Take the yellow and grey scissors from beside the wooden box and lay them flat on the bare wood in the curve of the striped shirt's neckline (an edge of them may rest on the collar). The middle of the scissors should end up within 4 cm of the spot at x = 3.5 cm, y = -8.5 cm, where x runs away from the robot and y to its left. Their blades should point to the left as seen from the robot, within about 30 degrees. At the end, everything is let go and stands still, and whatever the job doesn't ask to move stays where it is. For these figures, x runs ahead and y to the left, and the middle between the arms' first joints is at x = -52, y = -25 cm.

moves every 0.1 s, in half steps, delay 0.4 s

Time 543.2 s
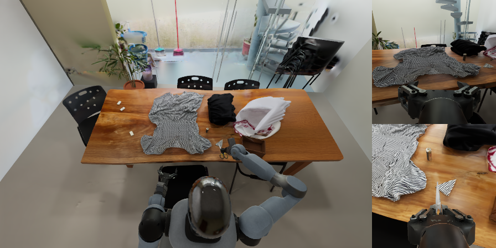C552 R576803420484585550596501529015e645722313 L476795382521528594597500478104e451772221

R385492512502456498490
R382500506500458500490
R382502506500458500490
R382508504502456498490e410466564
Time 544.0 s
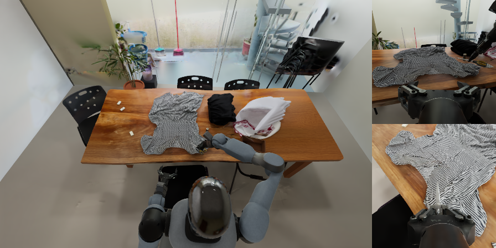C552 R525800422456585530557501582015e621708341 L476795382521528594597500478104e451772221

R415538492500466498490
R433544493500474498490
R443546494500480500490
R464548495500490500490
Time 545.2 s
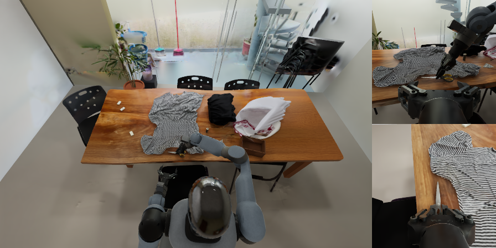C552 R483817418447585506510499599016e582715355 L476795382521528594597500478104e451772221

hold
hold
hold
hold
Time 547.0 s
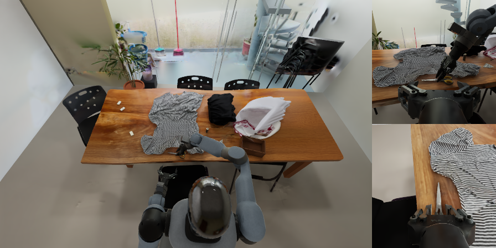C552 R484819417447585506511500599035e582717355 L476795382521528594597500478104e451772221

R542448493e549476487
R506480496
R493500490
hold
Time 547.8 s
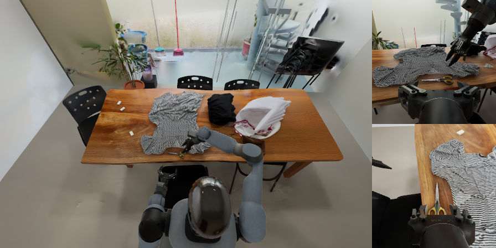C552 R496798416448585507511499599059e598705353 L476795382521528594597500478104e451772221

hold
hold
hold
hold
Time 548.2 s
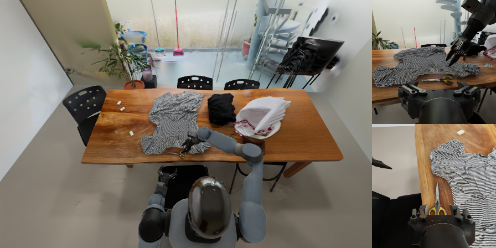C552 R496798416448585506511499599059e598705353 L476795382521528594597500478104e451772221

hold
hold
hold
hold
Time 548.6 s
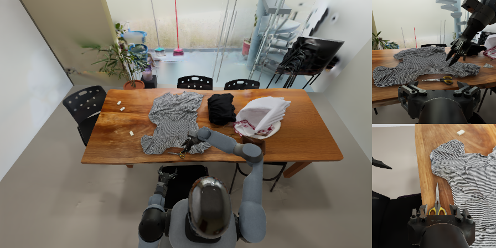C552 R496798416448585506511499599059e598705353 L476795382521528594597500478104e451772221

hold
hold
hold
hold
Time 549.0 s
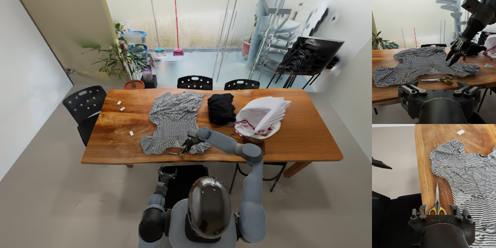C552 R496798416448585506511499599059e598705353 L476795382521528594597500478104e451772221

done
